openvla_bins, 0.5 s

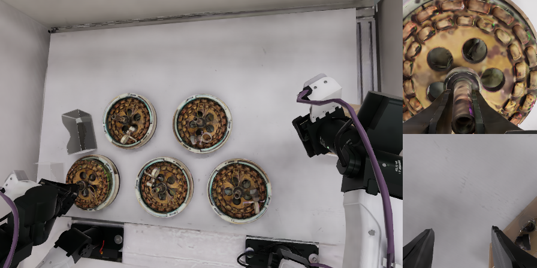R 257 -12 517, -13 -39 91, 85 -52 -11, 45. L -384 160 642, -27 -38 88, 63 -76 -14, 14. Camera 698, -19 -9 -98

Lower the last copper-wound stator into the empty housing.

128 128 128 128 128 128 130 128 128 127 128 129 128 0
